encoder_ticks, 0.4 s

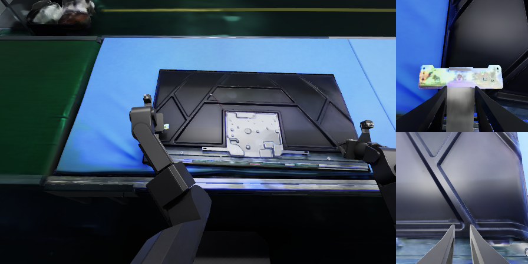R joints -12 45 9 -79 -49 -2 53, 470 -461 101, 58 2 -81, -5 -100 -6, 20. L joints 38 13 40 80 -26 -28 -89, 521 279 128, 26 3 -97, 12 -99 0, 37. Camera 141 98 806, 48 1 -88, 1 -100 0
1912,2558,2149,1144,1488,2029,2646,20,2477,2196,2499,2958,1752,1728,1032,37

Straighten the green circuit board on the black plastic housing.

1882,2584,2117,1274,1463,2142,2611,15,2477,2196,2499,2958,1752,1728,1032,35
